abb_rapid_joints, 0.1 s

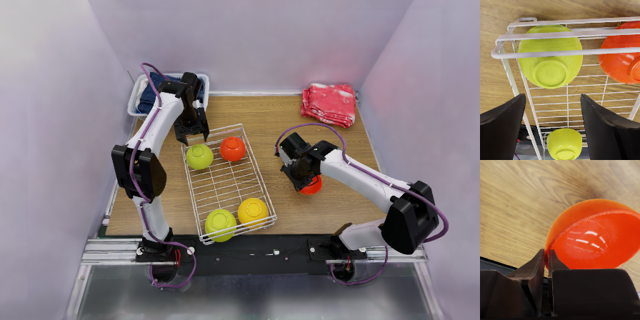R joints 35 82 60 -57 4 0, 205 -172 91, 18 6 -98, 56 -83 5, 6. L joints -15 112 111 -77 -3 -28, 369 204 165, 20 0 -98, 23 -97 4, 64. Camera -112 45 855, 49 -1 -87, -1 -100 0
T_ROB_R: MoveAbsJ [35.3,82.3,59.9,-57.0,3.8,0.2], vmax, fine, tool0;
T_ROB_R: g_MoveTo 5.6;
T_ROB_L: MoveAbsJ [-14.7,112.1,110.8,-77.4,-3.0,-28.0], vmax, fine, tool0;
T_ROB_L: g_MoveTo 64.0;

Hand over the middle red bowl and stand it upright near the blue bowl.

T_ROB_R: MoveAbsJ [36.3,86.0,61.4,-60.4,7.9,3.8], vmax, fine, tool0;
T_ROB_R: g_MoveTo 0.0;
T_ROB_L: MoveAbsJ [-15.4,112.5,108.8,-77.0,-4.8,-28.7], vmax, fine, tool0;
T_ROB_L: g_MoveTo 64.6;
